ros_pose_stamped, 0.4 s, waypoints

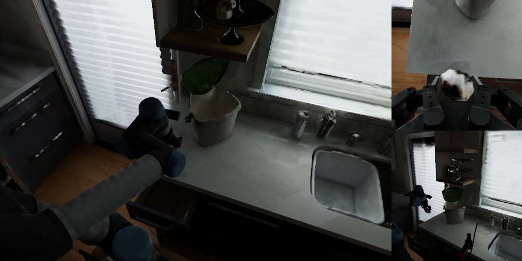R 387 85 258, 34 5 -94, 12 -99 -1, 47. Camera -204 -311 1029, 65 30 -70, 42 -91 0
pose: {position: {x: 0.3875, y: 0.0854, z: 0.2582}, orientation: {x: -0.983, y: -0.060, z: -0.173, w: 0.017}}
gripper: {position: 0.0470}

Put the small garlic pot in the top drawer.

pose: {position: {x: 0.3283, y: 0.1204, z: 0.1078}, orientation: {x: -0.997, y: -0.038, z: -0.063, w: 0.005}}
gripper: {position: 0.0072}
